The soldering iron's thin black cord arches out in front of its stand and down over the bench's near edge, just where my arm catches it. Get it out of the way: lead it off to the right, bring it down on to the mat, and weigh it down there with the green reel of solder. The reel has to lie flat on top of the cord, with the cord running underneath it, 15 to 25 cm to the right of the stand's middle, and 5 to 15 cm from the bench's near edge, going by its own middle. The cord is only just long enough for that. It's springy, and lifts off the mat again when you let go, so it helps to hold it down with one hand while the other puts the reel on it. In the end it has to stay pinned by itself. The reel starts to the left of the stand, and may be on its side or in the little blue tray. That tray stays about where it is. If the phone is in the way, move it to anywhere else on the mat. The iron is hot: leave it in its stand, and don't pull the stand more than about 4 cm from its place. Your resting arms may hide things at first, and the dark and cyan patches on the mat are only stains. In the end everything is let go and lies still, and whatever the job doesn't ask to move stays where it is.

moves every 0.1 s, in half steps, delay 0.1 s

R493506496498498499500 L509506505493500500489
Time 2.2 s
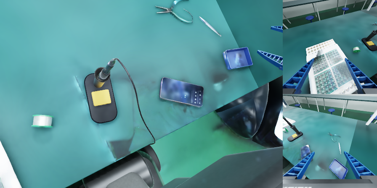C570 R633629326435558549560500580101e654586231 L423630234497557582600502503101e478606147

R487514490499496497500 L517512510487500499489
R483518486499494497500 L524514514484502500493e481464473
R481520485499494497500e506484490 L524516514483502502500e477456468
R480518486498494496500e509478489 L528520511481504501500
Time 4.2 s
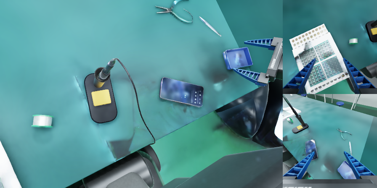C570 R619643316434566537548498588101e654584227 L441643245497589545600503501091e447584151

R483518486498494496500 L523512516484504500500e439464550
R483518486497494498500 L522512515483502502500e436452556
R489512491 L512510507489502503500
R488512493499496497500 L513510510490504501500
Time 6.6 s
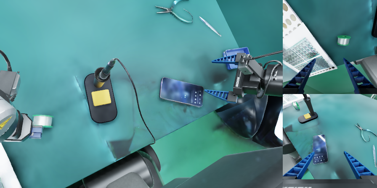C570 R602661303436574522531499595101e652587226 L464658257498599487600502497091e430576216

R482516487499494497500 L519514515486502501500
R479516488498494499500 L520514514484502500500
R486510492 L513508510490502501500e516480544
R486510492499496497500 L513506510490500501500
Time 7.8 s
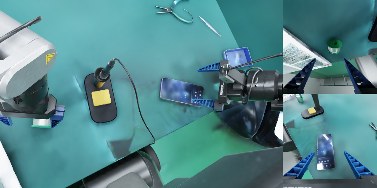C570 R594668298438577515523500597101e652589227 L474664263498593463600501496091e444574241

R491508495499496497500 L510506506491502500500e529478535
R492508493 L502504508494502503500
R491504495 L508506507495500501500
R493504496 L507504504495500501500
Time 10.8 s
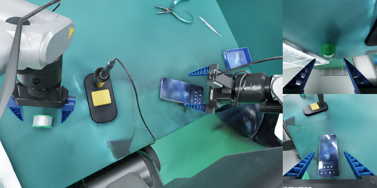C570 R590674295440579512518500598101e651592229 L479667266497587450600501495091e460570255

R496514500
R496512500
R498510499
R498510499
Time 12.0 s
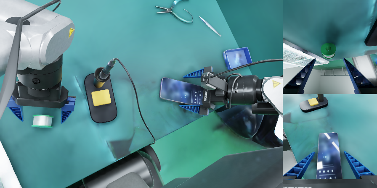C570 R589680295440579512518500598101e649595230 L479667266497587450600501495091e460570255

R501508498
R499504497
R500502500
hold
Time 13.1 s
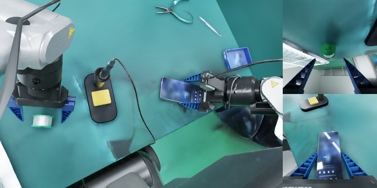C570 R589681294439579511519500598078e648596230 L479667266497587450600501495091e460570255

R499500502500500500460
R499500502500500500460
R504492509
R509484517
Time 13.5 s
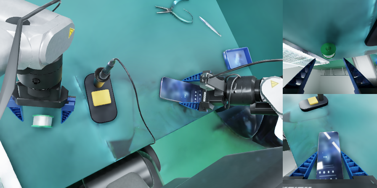C570 R589681294439579511519500598078e648596230 L479667266497587450600501495091e460570255

R512482523
R510490527
R511496529
R512496532
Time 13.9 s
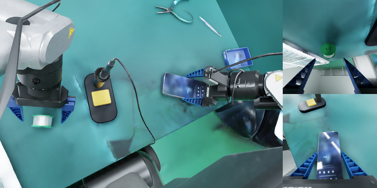C570 R591679299439579511519501598078e649595234 L479667266497587450600501495091e460570255

R512496532
R512496532
R512498532
R512498532
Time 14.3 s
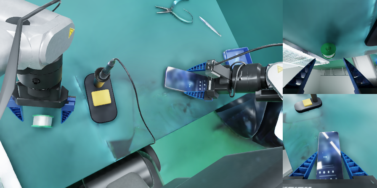C570 R593679305440579511519500598078e649596238 L479667266497587450600501495091e460570255

R510496531
R506496522
R507504520
R509510521
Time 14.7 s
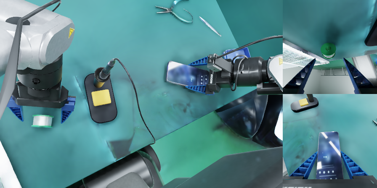C570 R595679309440579511519500598078e648597242 L479667266497587450600501495091e460570255

R508514526
R503510518
R502506508
R500504500
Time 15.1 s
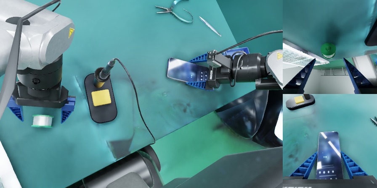C570 R596681313440579512519500598078e647598245 L479667266497587450600501495091e460570255

R498502499499500502524
R498502499499500502524
R498502499500500500520
hold
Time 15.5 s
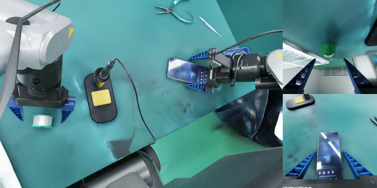C570 R596681313439579512519500598098e647599245 L479667266497587450600501495091e460570255

hold
hold
hold
R501488498
R501476498
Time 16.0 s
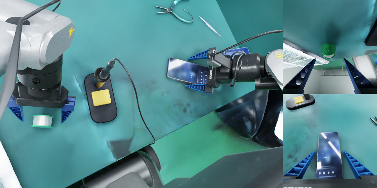C570 R595681312439579511519501598100e647598245 L479667266497587450600501495091e460570255

R502468504
R502468504
R502468504
R502468501
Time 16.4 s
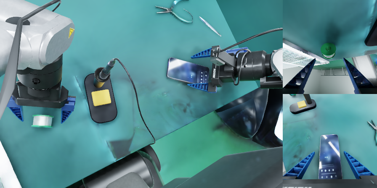C570 R596675313439579511519500598100e649595244 L479667266497587450600501495091e460570255

R502468501
R502468501
R503478502
R503480502
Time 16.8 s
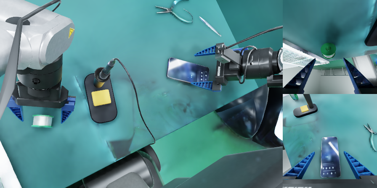C570 R596670312439579511519500598100e651593244 L479667266497587450600501495091e460570255

R501476503
R501480503
R501492503
hold
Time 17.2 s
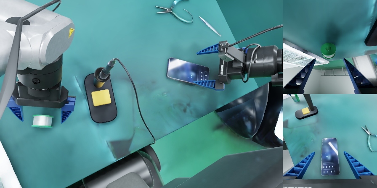C570 R596667312439579511519500598100e652591243 L479667266497587450600501495091e460570255

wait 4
R483510469494496503500e499504495
R438532386477484512500e491514479
R387542290457472524500e485526457
R363526240447466532500e480530447
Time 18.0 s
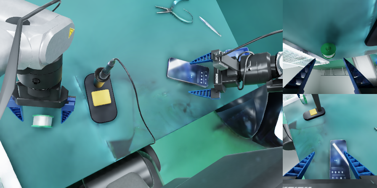C570 R584671292433574493508516598100e651593240 L479667266497587450600501495091e460570255

R374496257452468532500e480524450
R416482332468478523500e487516463
R465488427487492511500e494506483
R492496482
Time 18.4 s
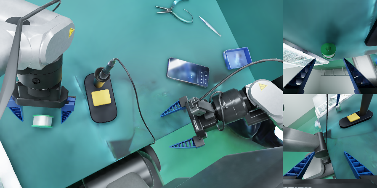C570 R567670259426558467489538592100e648597233 L479667266497587450600501495091e460570255

hold
hold
hold
R492506493498500499460 L498510499498500499483
R487510490498500499460 L498518499498500499483
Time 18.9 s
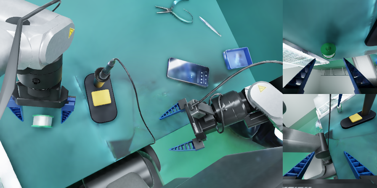C570 R566670257426558467489539591087e648597232 L479668267497587451600500495085e461571255

R484512491499500502460 L499520495498500499490
R485510494499500502460 L499518495
R487510495500500500472 L498518496
R487508495500500500487 L498516496
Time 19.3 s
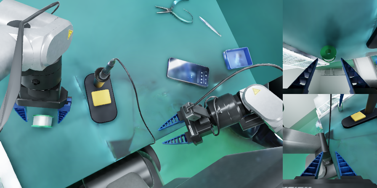C570 R564673256426557466489539591030e646599232 L479671266498587450600500495075e462573255

R488508493 L498514496
R489508496 L498512496
R490506497 L498512496
R492506498498502499500 L497512498
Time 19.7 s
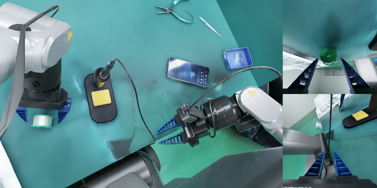C570 R562674254425557466489540591028e645600231 L479673266498587450600500495075e462575255

R493506496 L497510498
R493504496 L498510496
R494504499 L498510496
R494504499 L499510497
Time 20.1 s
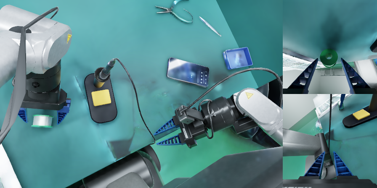C570 R561675254425557466490540591028e645600231 L479675266498587450600500495075e463576255

R494506499 L498508499
R493506496 L498508496
R492506498 L498510496
R492504498 L498510496
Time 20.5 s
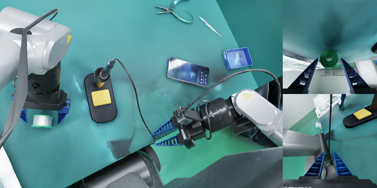C570 R560676253425557466490540591028e644601231 L478676266498587450600500495075e463577254

R494504499 L498510499
R495504497498500499500 L497508498
R495504497 L498508496500498500500
R496502500 L498506496
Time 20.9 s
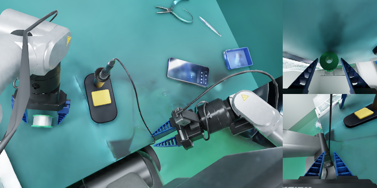C570 R559676252426557466490541591028e644602231 L479678266498587450600499495075e464578254

L497502498
hold
hold
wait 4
R500502500500500500472 L500500500500500500460
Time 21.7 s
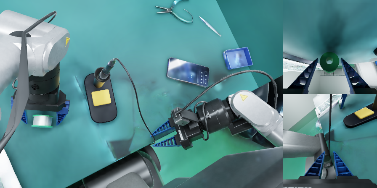C570 R559677252426557466490541591028e643602231 L478678266498587450600500496075e464578254

R500502500500500500472 L500500500498500499460
R500500500500500500484 L500500500498500499460
L504502500500500500460
L505502499500500500460
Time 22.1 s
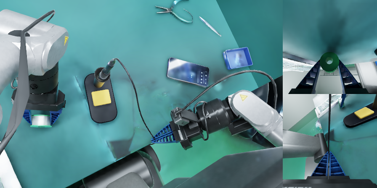C570 R559677252426557466490541591003e643602231 L477678266498586450600500496049e464579254

L505500499501502498460
R501500505498502499497 L509490496502504497490
R503498511495506497497 L513480494505504496490
R504498516496508495497 L511472497507504495490
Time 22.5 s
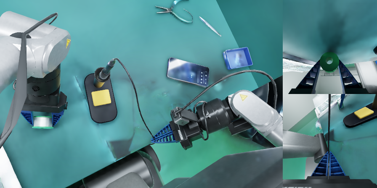C570 R558677253426557466491542590003e643602231 L479677265498587450600499495049e462577254

R506500517497506494497 L510470499507504495490
R504500516499504495497 L509476500505504496490
R505498524495508493497 L512486500512510491490
R507498532492512491497 L515492497522516485490
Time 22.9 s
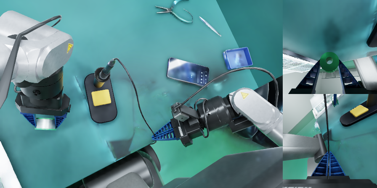C570 R559677255426559467497546589003e644602232 L481673264500589455599495491049e456571252

R507498527497510494497 L512490495517512487490
R507500532498510492497 L513490494517512487490e458490469
R508500534494514490497 L518492497523516483490e452492459
R507498527495510493497 L516494493517512487490
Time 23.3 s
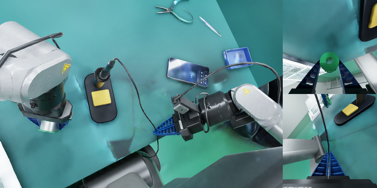C570 R560676259427561469507551586003e644602234 L484672263505595468597487480049e448567247

R507498527495510493497 L515494495517512487490
R508498530493512489497 L516494496522514482490
R507498525496508491497 L511494493517512487490
R505498524495508493497 L511494493517512487490
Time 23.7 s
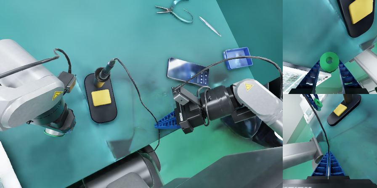C570 R562676265429565472517555582003e645601237 L488671261514597481592480467049e440565239

R507498527492512491497 L517494494522516482490e465504452
R507498525495510493497 L511494493516512488490e472508461
R507498525495510493497 L514494492517512487490
R509498528492512491497 L519494495523516483490
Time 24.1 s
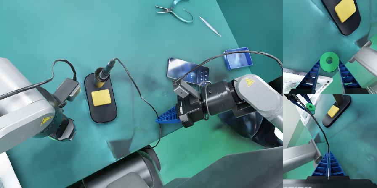C570 R562676268431567473526558578003e645601239 L491670260522597491587477457049e435565232

R507498527495508493497 L511496493517510487490
R507500527496508491497 L512496491517512487490
R509502528493512489497 L514494492521516484490
R508500523495510493497 L510496490514510487490
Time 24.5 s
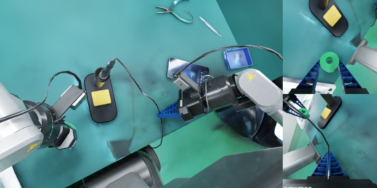C570 R564675273433570474535560572003e645601242 L494669259532595503579475444049e431565224

R507502525493510492497 L509498492516510488490
R507504527492512491497 L516496493522516485490
R505504524495508493497 L511498488516512488490
R506504522493508492497 L510498490516510488490
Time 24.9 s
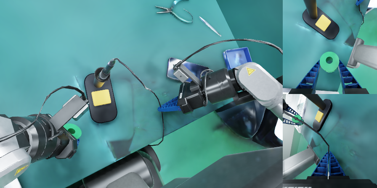C570 R565676278435572476544561566003e645601246 L498667257542590512571475434049e428565217

R508504526490512490497 L514496492522516482490
R508504523493508492497 L509498489514512487490
R506504522495508493497 L508500491513508489490e494510467
R507504525493512492497 L513496494520512486490e493512464
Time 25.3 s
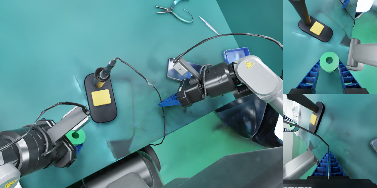C570 R566677282438575476553562558003e644602250 L501666256554582519560478423049e426566210

R506504522493510492497 L511498493517508487490
R507504520493508492497 L507498495516508488490
R507504520493508492497 L507500492516510488490
R507504520495508493497e502490524 L506500494513508489490
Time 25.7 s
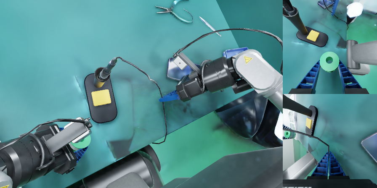C570 R567677286441577476560561551003e643602253 L505665254564573524551484415049e425568204

R505502515497506494497e504488521 L503500499509504492490
R506502513496506495497 L503500499508506493490
R504504514496506495497 L504500498509506492490
R504504514496506495497 L504500498509506492490
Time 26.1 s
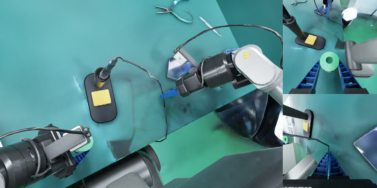C570 R568678289443579477565561546003e643601256 L506664253569567526545488411049e425572199

R505502512496506495497 L505500496509506492490
R505502512496504495497 L505500499508506493490
R504502509498502496497e502490517 L504500500505502496490
R502504508498504496497e503490515 L504500500505502496490
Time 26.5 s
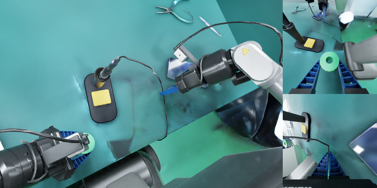C570 R568678291444579477567560543003e642601258 L507664252573563527541491409049e426576194

R505506507498504496497 L505498499506504494490
R504504509498504496497 L504500498506504494490
R504504509498504496497 L503500499507504495490
R504504509498504496497 L503500499506504494490
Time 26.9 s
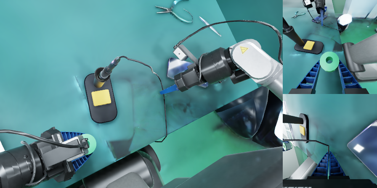C570 R569679292445580476570559540003e642600260 L508664251576559527538494407049e427579191

R504504509 L504500500506504494490
R502504508498504496497 L504500500506504494490
R502506508498504496497 L505498499506504494490
R501504505 L503498499505504496490
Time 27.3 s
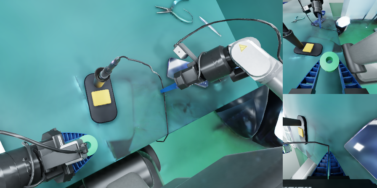C570 R569680294446581476572559537003e641600261 L509663251579555527535496406049e428581189

R501504505498504496497 L503500499505504496490
R503504506498504496497e502492513 L503500502506504497490
R502504508499504497497e501492514 L504500500505502496490
R503504506
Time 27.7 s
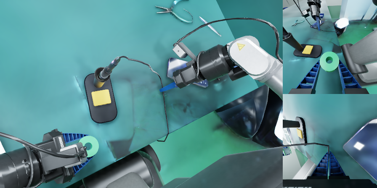C570 R569680294447582476574558534003e641600263 L510663251581552527532499405049e429583188

hold
hold
hold
L510500506
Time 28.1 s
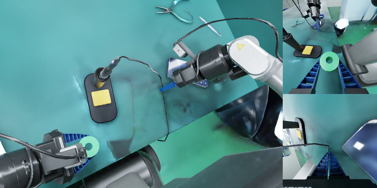C570 R569681295448582477574557534003e641599263 L510663250582551527532499405049e429584188

L521502512
L528504511
L531504511
L531502511
